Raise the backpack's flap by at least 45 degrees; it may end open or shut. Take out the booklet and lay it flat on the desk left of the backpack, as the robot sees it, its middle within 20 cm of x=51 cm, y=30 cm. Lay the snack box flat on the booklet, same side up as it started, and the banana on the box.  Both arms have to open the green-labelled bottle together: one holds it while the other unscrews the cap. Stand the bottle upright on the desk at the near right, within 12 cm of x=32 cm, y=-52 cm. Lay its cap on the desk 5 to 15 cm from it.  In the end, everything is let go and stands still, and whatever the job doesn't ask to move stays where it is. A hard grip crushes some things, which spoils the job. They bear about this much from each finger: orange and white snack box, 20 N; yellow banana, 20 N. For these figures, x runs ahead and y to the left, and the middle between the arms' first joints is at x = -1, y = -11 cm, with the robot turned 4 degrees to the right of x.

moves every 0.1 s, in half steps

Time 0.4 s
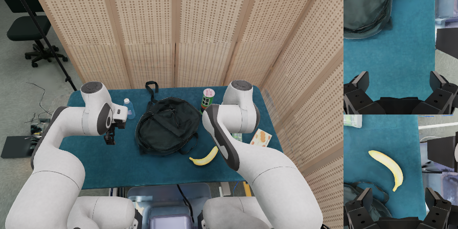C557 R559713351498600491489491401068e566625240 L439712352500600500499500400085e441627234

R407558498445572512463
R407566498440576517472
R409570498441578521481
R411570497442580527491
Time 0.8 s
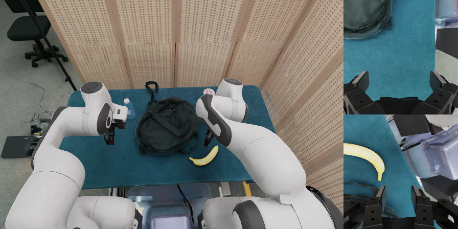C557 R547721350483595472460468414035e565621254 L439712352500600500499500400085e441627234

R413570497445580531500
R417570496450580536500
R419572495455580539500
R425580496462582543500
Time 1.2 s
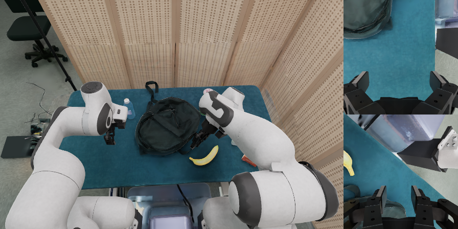C557 R530731349449578463440437451035e565619269 L439712352500600500499500400085e441627234

R427586496467582544500
R432590497472582547500
R434592498478580548500
R439596503486578550500
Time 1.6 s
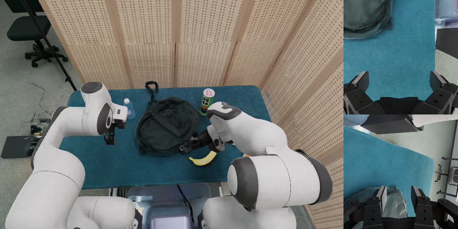C557 R520741349422559479444419483035e566619277 L439712352500600500499500400085e441627234

R442600505490578549500
R446602508496574548500
R451604511502572545500
R458594513504560538500
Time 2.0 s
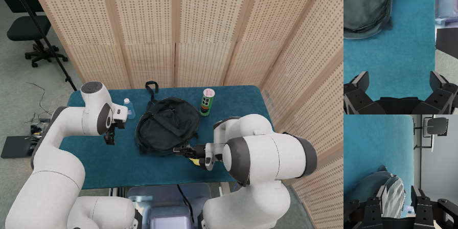C557 R509753351407532518469405505035e565623294 L439712352500600500499500400085e441627234

R463582516507552533500
R473564516507536523500
R479550515506526517500
R486532511504514509500
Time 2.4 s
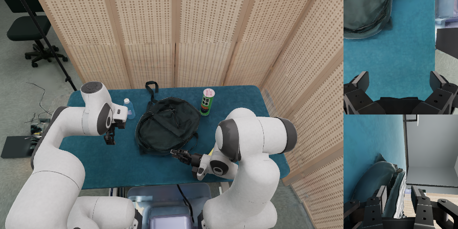C557 R505761352409520537482402508035e564630311 L439712352500600500499500400085e441627234

R490520510503508505500
R492512510
R493506508
R495506505
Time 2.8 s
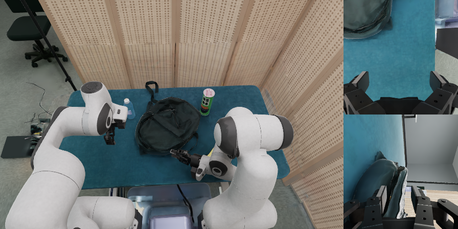C557 R505762353410518539483402508035e563632314 L439712352500600500499500400085e441627234

R495506503
R496508501
R498508500
R500506500
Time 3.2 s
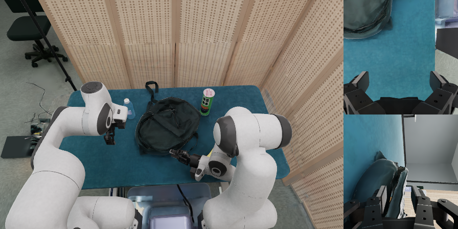C557 R504763353410518539484402507035e563633315 L439712352500600500499500400085e441627234

hold
hold
hold
R502496502
hold
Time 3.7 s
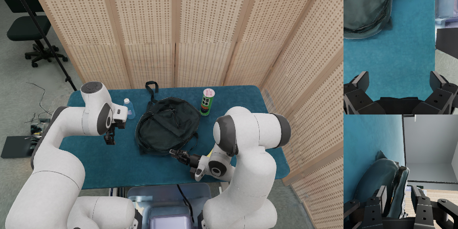C557 R504764353410517539484402507035e563633316 L439712352500600500499500400085e441627234

hold
hold
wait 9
R482498504
R465500510
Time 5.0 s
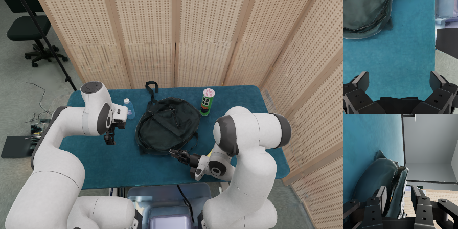C557 R504763354410517540484401507035e563633316 L439712352500600500499500400085e441627234

R439500522
R419504530
R421508530
R429514524
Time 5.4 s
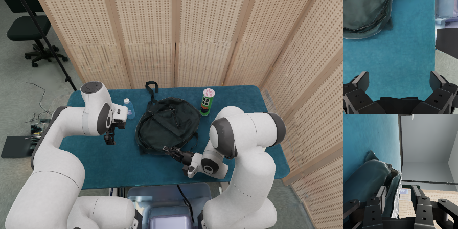C557 R494761357410515540486401505035e560633315 L439712352500600500499500400085e441627234

R457508520490500500500
R479502517484502503500
R496488517477506509500 L504500507498494500500
R504476518472508512500 L507502515498486500500
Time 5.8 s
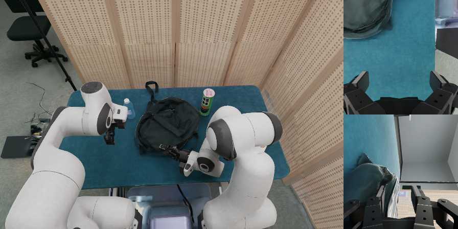C557 R490760359409514540489401510035e558633314 L439711353500600500500500400085e441627235

R510450526462512521500 L517520529494466501500
R517428531453514529500 L527540541488448503500
R530412543442518535500 L540566553484430501473
R542404550435520539500 L546586559482418500473
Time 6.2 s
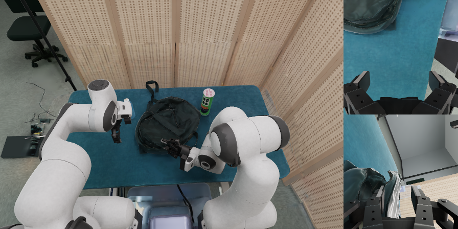C557 R492751364410510543506406533035e560629308 L443716356499600496525497403078e442624242

R552408558431520540500 L549598563479410498476
R559418563427520539500 L548600561479406497485
R562434568424518537500 L552600560480406494493
R565448570422514536500 L554596560480406492500
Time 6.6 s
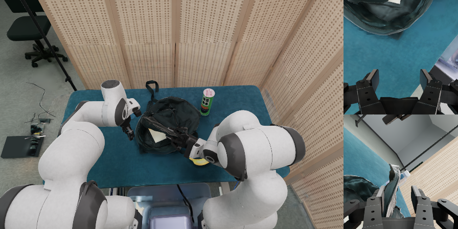C557 R500738374414507550529427561035e563624297 L451729363504599487565488425058e444620260

R569466579423508540500 L558594557481406490500
R572478586424502544500 L560594556483404489500
R574500592426500547500 L562594556485404487500
R572520595429498549500 L563592556484406485500
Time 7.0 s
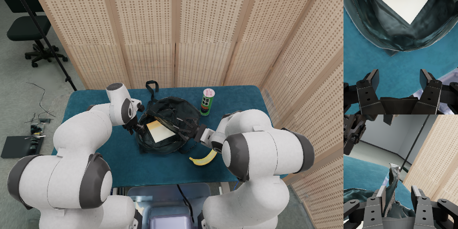C557 R511732386414506550544461581035e566624296 L460742369517597485591479465058e444620276

R560538585437496547500 L566588557486406485500
R547552576444496543500 L567586561488406484500
R531552557458496532500 L567578563490408484500
R517546541468494523500 L569570563492412483500
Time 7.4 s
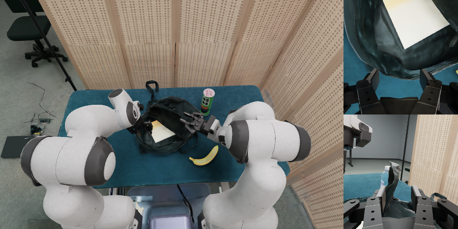C557 R519734395414502550550489586035e570628306 L468752376529595490596471505058e444621288

R506534525481494515500 L560558556495426485500
R500524516488494509500 L552550552497436488500
R498516511491494506500 L535540539498454492500
R499512506493494506500 L523532528499466494500
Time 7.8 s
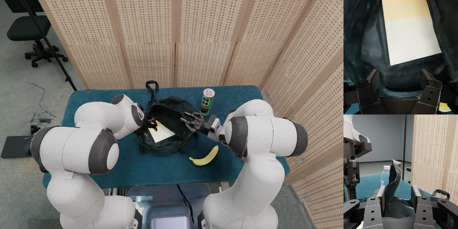C557 R520737397413501550550497587035e571630311 L475760383537593500586465537058e444624296

R499512504495494503500 L514522517497478497500
R499512504495496503500 L509514512500486498500
R501514504 L508510510500490498500
R501510504 L508508508500492498500
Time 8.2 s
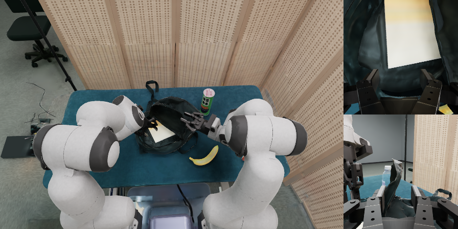C557 R520738398413500549549499587035e571631312 L476761384538592502583465542058e444625298

R498508502 L508508508
R496504501 L508508507
R496500499 L508508507
R496496499 L507508505
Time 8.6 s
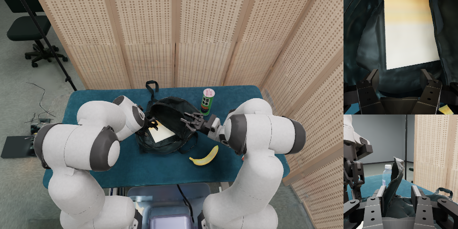C557 R520739398412500548548500588035e571632314 L476762385538592503582464544058e444625299

R498496498 L505504503
R500496500
R502496500
R502496500
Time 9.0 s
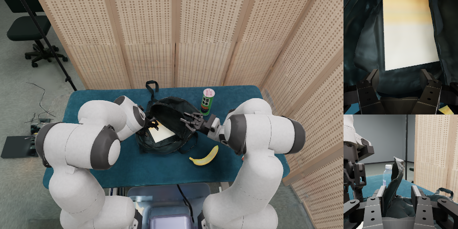C557 R520739398412500548548500588035e571632314 L477763385538592503582464545058e444625299

R502496500
R502496500
R500496500
R500496498
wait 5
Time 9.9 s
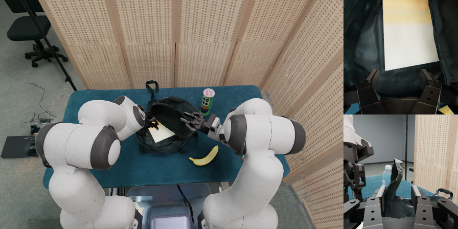C557 R520739398412500548548499588035e571632313 L477762385539592503582464545058e444625299

hold
hold
hold
hold
hold
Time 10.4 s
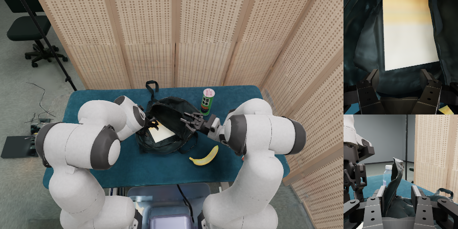C557 R520739398412500548548500588035e571631313 L477762385539592503582464545058e444625299

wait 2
L502516502
L506534507500502500500
L512568516
L519600522500506500500
L522606524500508500500
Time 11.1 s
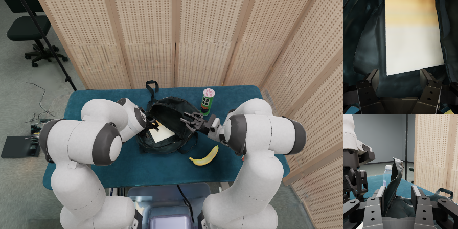C557 R520739398412500548548500588035e571631313 L477769386538593503582465545058e444627304

L520602524500508498500
L515582523
L511566522
L508544519
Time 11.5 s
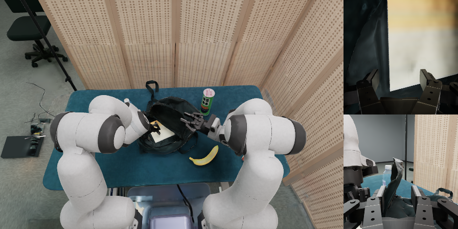C557 R520739398412500548548500588035e571631313 L478779387538593501583466544058e444633314

L508528517
L507518513
L507512513
L506512511
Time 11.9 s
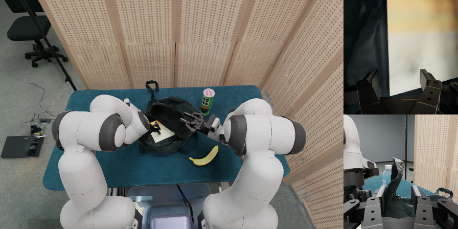C557 R520739398412500548548500588035e571631313 L479780387538593502583465544058e444634316

L506512509
L506512507
L503512505
L501508504
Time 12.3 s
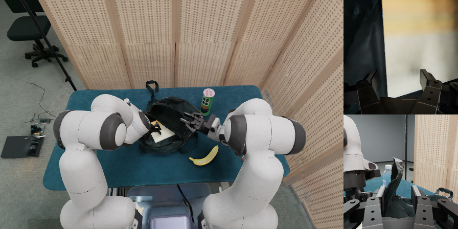C557 R520739398412501548548500588035e571631313 L480782388538592502583465543058e444635317

L498504502
hold
L502498502
L504494501
L509492504506500490490
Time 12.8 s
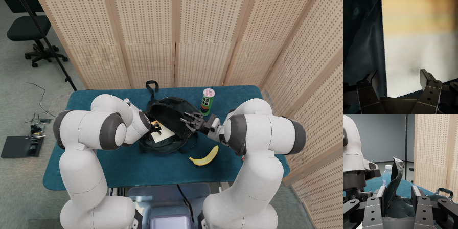C557 R519739398412501548548500588035e571631313 L480781388539592502583464542057e444635317

L513490505512500479490
L516492507514500470482
L512494508515500468489
L510496508517500466482
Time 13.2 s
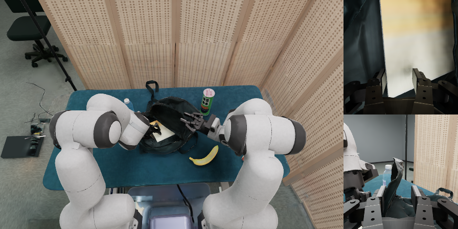C557 R519739398412501548548500588035e571631313 L482781389549587508578452540037e440636318

L514496509517502464491
L516498507512504471485
L515500505508504480494
L513498503503502487495
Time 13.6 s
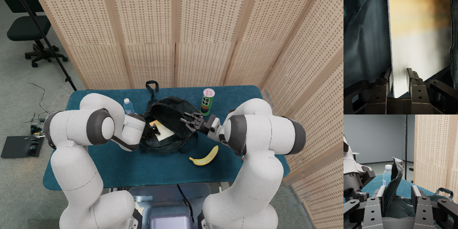C557 R519739398412501548548500588035e571631313 L482781391561578515570439536022e434638320

L515496501502502491500
L514496499501502494478
L512496497499502494478
L510496498499502494480
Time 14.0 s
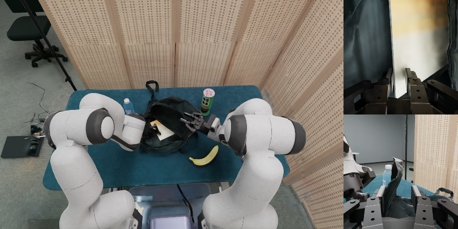C557 R519739398412501548548500588035e571631313 L484781391562577516569437535017e434638321

L505496497499502496483
L503500495500502498484
L501500494500502498484
L501502494
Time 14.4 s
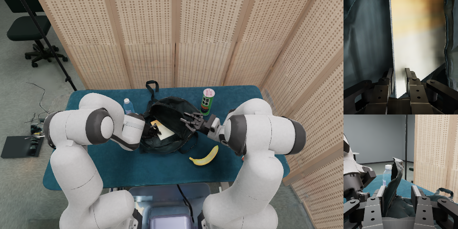C557 R519739398412501548548500588035e571631313 L484780391564576515568436535016e433638321

L499502494
L499502496
L499502496
L500488492497498505490
L500474490496494509490
L503456479493486514490
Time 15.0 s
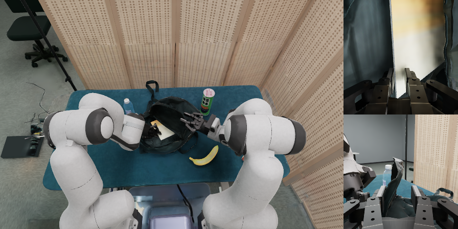C557 R519739398412501548548500588035e571631313 L485780391564575515568435536015e434638320

L508438470490476519490
L487426452488470521490
L465420436491466523490
L448412421491460523490
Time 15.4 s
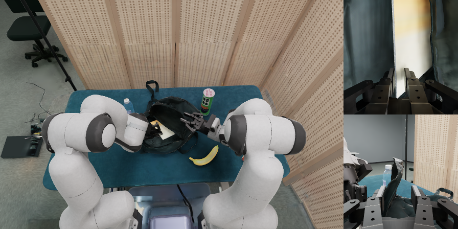C557 R519739398412501548548500588035e571631313 L486772387559579518566441546013e439631311

L438408413491454523490
L444396422487458525490
L454386430485462526490
L464380449482472531490
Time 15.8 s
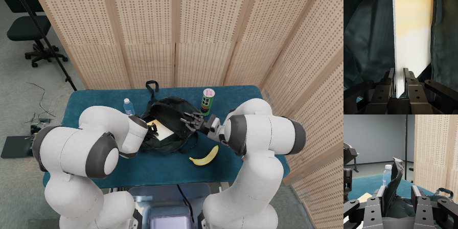C557 R519739398412501548548500588035e571631313 L482760379549585520563450560011e446623292

L474376465480480531490
L480366474473486535490
L483360479467488538490
L480342486473490535490
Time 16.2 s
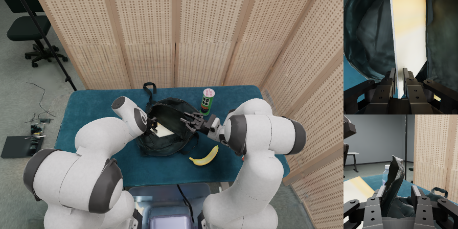C557 R520739398412501548548500588035e571631313 L481743376535593507567469567010e451620274

L481322496480490531490
L482326500491490523491
L484336500498490517491
L483374496501490512500
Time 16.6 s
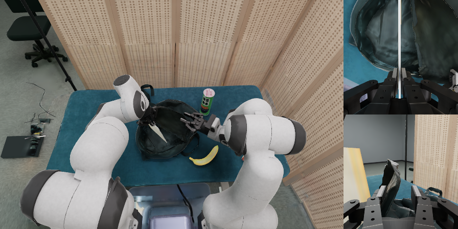C557 R520739398412500548548500588035e571631313 L481721376527596501569479569004e455621263

L484406493502490508500
L484442493502492508500
L485464495501492506496
L487476495501492506496
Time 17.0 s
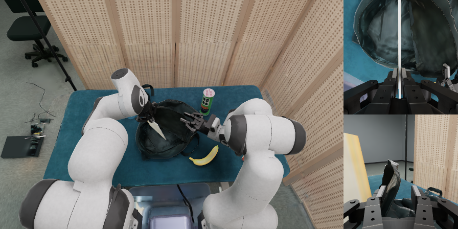C557 R520739398412500548548500588035e571631313 L481714376527596502569480569004e457621259

L487478497501492506496
L487478497501492506496
L487478497501492506496
L491478496501494506496
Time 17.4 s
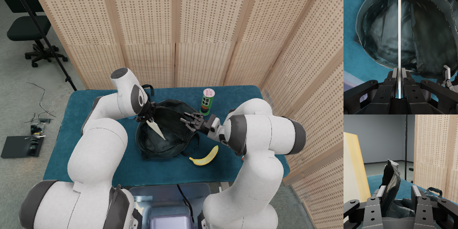C557 R520739398412500548548500588035e571631313 L479713376525597502568481571004e457621259

L495482497501496504496
L500490498
hold
hold
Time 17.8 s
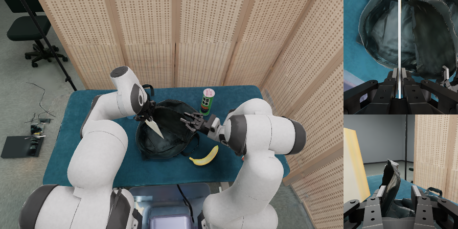C557 R520739398412500548548500588035e571631313 L479711375524597503567481572004e458622257

L502504500
L502504500
L502504500
L502504502
L502504502
L502504502
L502504502
L502504502
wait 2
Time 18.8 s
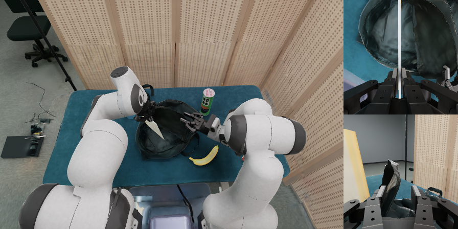C557 R520739398412500548548500588035e571631313 L479711375524597502567482572004e457622257

hold
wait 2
L489488496
L479478490
R496496493507498496500 L438478471505504497496
